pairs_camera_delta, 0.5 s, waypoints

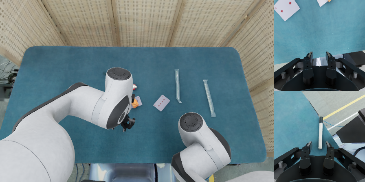R 273 267 739, 33 53 78, -53 79 -31, 40. L -80 162 703, -9 65 75, 97 21 -7, 40. Camera 856, 2 -37 -93

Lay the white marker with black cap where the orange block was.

R: position x=+8 y=+13 z=+3 rotation rx=+0.6 ry=-2.3 rz=+2.9 grip=+1 | L: position x=+24 y=-1 z=+22 rotation rx=+0.5 ry=+0.0 rz=-2.5 grip=+1
